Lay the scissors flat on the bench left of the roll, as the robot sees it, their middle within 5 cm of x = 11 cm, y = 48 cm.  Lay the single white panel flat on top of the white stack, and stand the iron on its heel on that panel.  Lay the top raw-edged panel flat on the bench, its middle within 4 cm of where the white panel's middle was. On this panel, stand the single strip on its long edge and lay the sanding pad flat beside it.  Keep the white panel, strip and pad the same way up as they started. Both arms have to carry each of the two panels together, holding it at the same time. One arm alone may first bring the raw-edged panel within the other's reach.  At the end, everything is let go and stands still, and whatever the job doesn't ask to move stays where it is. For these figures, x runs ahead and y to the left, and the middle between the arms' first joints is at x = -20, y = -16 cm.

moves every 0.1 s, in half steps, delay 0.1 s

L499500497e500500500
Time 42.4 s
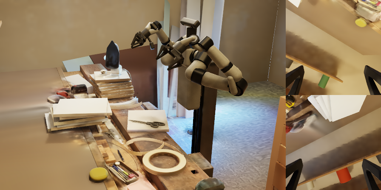C520 R480602761427562472503462408089e553629828 L522601644426562474560543432090e621629643

L498496493e498502499
L497496484503498503500e494504498
L494494475504498506500e492508497
L493490466504498506500e489508494
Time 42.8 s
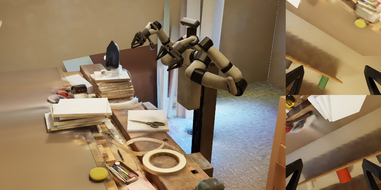C520 R480602761427562472503462408089e553629828 L521602642426562474560543433090e620630642

L491486461505498508500e488508493
L487488453507498509500e486510493
L487492448507498509500e484512492
L485494443509496510500e480514491
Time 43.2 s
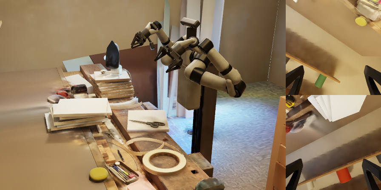C520 R480602761427562472503462408089e553629828 L519601633425561475560548436090e617632641

L483496441509498510500e476516489
L480502437509498510500e474516489
L476506436509498510500e473516488
L471514438512500509500e469516486
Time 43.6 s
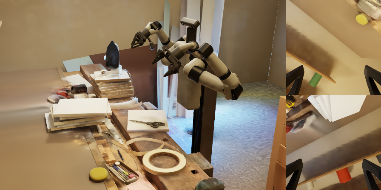C520 R480602761427562472503462408089e553629828 L515604621423559478559554440090e613635639

L469522440512502507500e464516487
L463528444511502504500e461516486
L456536452512504502500e458516487
L449542460512506502500e454514485
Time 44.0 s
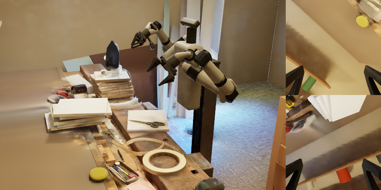C520 R480602761427562472503462408089e553629828 L507612610422561485558559444090e606638636

L445550469511508500500e454514487
L439556482510510497500e449512488
L434560495510514497500e447510489
L428562510508518495500e444506490
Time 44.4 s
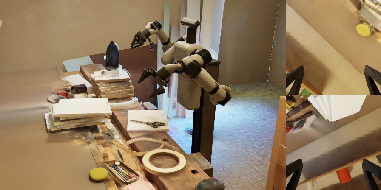C520 R480602761427562472503462408089e553629828 L495626606424565495556561444090e596640634

L425566524507520492500e441504491
L424566540503522491500e439500493
L426566552502526490500e441498493
L429568566500528487500e438494494
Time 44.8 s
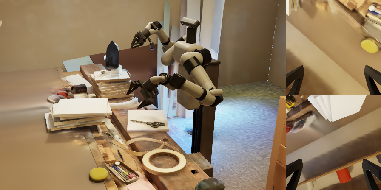C520 R480602761427562472503462408089e553629828 L481643613431572508553557437090e585640632

L434566576499530485500e439492497
L441564587497534486500e439488499
L449562592495534485500e440486501
L461560594491536484500e444484503
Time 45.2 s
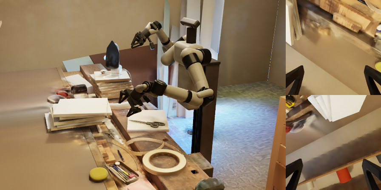C520 R480602761427562472503462408089e553629828 L471660630445581521544549425090e574639632

L471558596489538483500e443480505
L480556591487538484500e445478505
L489552588485538484500e449478507
L498550580483536483500e452476508
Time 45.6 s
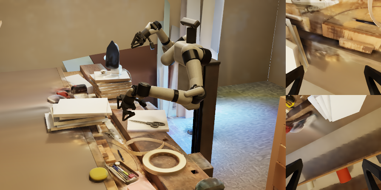C520 R480602761427562472503462408089e553629828 L468674649464590525528536411090e564635633

L507548573482536485500e457474508
L514544561482536485500e461474509
L518542549480534484500e462474510
L520536539480530486500e464476510
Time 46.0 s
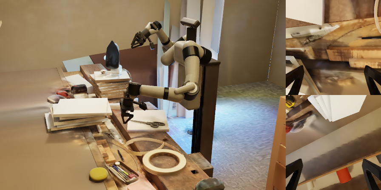C520 R480602761427562472503462408089e553629828 L472686661482596519509521403090e556631635

L522530534481530489500e471478509
L524528522483526489500e474478507
L522524515483524489500e476478508
L518520509484520490500e478482509
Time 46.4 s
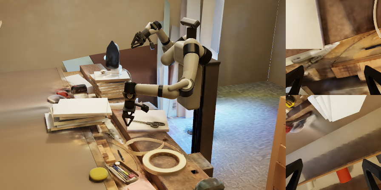C520 R480602761427562472503462408089e553629828 L478693666493599508491508401090e551628636

L514514507488518493500e482484508
L511510504489514494500e487486506
L508506503493510495500e490490505
L502502501494506498500e493492502
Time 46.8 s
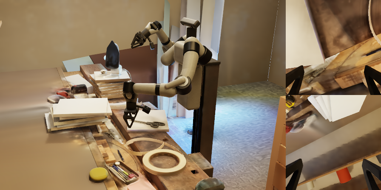C520 R480602761427562472503462408089e553629828 L481696667499600502482501402090e549625637

Le497496501
hold
hold
hold
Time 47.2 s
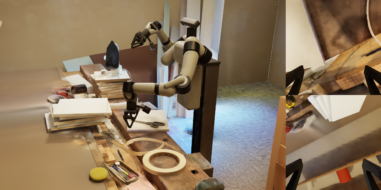C520 R480602761427562472503462408089e553629828 L481696667499600500480500402090e548625638

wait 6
L496504501
L492508499
L491510501
L489510500e493492502
L495514502e493488502
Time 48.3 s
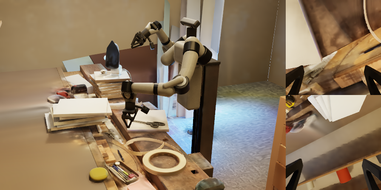C520 R480602761427562472503462408089e553629828 L480697666499600499480499402090e546625639

L493510502
L482502502
L484506503
L490508505e490484503
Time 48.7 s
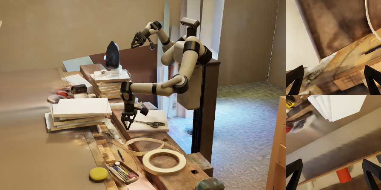C520 R480602761427562472503462408089e553629828 L477698665498600498480498402090e545624640

L495516507e490478503
L490510498
L479500494
L486504503
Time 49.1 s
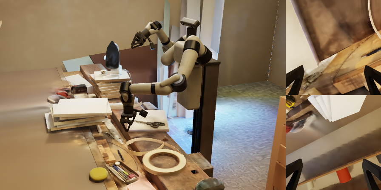C520 R480602761427562472503462408089e553629828 L476701665499600498480498402090e543623641

L491510507e489482507
L494510504e489474502
L494506500
L484498498
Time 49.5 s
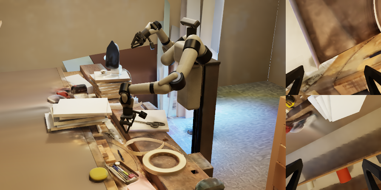C520 R480602761427562472503462408089e553629828 L476704665500600499480499402090e541621643

L490506505
L494510506e492484504
L496510505e492480504
L497508501
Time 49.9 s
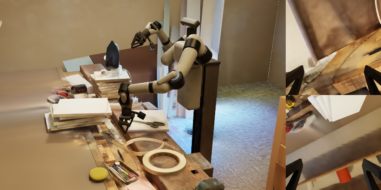C520 R480602761427562472503462408089e553629828 L476706665501600499480499402090e540620643

L489502500
L494508506
L496510505
L496510505e495490502
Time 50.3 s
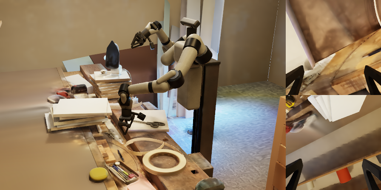C520 R480602761427562472503462408089e553629828 L474706665499600498480498402090e539619644

L498512506e494490504
L501512504
L499514504
L500500500
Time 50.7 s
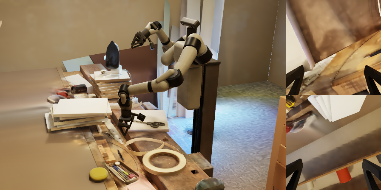C520 R480602761427562472503462408089e553629828 L474707665500600500480500402089e538618645

hold
hold
L499502504
L485496507
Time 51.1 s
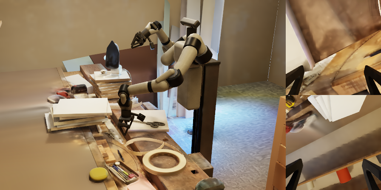C520 R480602761427562472503462408089e553629828 L474707665499600500480499402089e537618645

L468490507
L459498506
L456508510
L476520508
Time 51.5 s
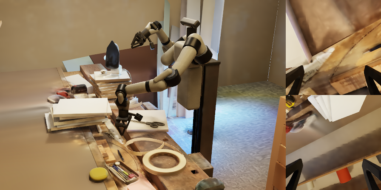C520 R480602761427562472503462408089e553629828 L468708665499600499480498402089e534618649

L492524510e486500520
L510520508e499496502
L522508499
L533496497
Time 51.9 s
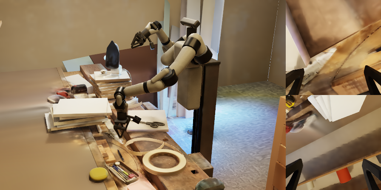C520 R480602761427562472503462408089e553629828 L468711668499600501480501402089e533619650

L550500484
L565502479
L566504477
L544484480
